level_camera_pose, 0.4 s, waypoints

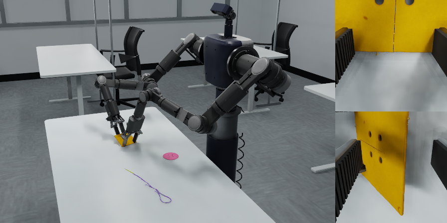R -261 826 1881, 35 83 -42, -55 55 63, 55. L -212 853 1828, -28 91 32, 75 0 67, 60. Camera 864, 0 34 94, 100 0 0
R435707720535583458445555563055 L447713707472591532575500567060

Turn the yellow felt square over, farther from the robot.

R435707720535583458445555563041 L447713707472591532575500567059
